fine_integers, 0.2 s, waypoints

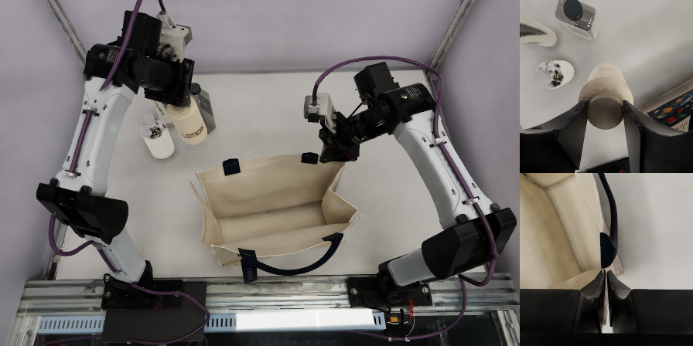R 246 -136 252, 7 71 -70, 98 -17 -7, 4. L 380 189 308, 57 -24 -79, -37 -93 2, 39. Camera -186 -8 946, 49 2 -87, -1 -100 -3
24642,-13558,25168,-19256,-15735,-7365,431,37954,18909,30848,27931,-5171,9597,3934

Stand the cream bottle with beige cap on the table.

24411,-13655,24999,-19362,-15877,-7382,0,39824,19911,26865,28908,-4383,8671,0
